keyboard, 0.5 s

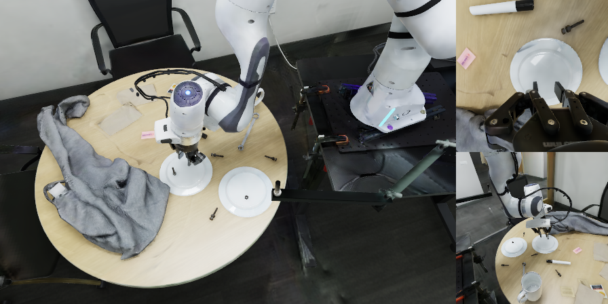R -143 840 501, -14 99 8, 81 16 -57, 37. Camera 925, 0 85 53, 100 0 0

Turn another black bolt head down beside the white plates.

> d24 r1 w11 i7 q19 j2 x1
